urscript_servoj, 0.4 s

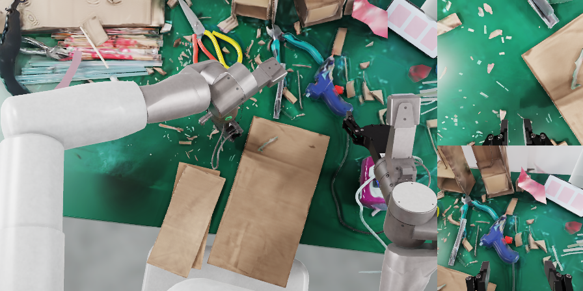R joints -8 13 1 -126 6 61 8, 462 -224 176, 79 14 -59, 17 -99 -1, 70. L joints -81 14 111 -72 -126 61 34, 435 55 40, 0 0 -100, -66 -75 0, 19. Camera 110 18 1125, 26 4 -97, 15 -99 0
servoj([-0.1442, 0.2246, 0.0225, -2.1914, 0.1071, 1.0683, 0.1409]) # right
rq_move(0) # right
servoj([-1.4222, 0.2395, 1.9393, -1.2558, -2.2027, 1.0624, 0.5862]) # left
rq_move(186) # left

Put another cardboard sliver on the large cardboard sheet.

servoj([-1.4779, 0.2549, 2.0396, -1.2802, -2.1886, 1.0138, 0.4931]) # left
rq_move(188) # left
